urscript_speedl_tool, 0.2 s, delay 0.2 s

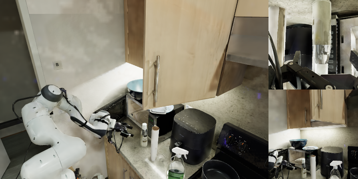R -10 841 1027, 91 42 7, -9 3 100, 88. Camera 986, 0 42 91, 100 0 0

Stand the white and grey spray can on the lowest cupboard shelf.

speedl(in_tool([0.032, -0.002, 0.012, -0.01, 0.04, 0.02]), a=5)
rq_move(0)
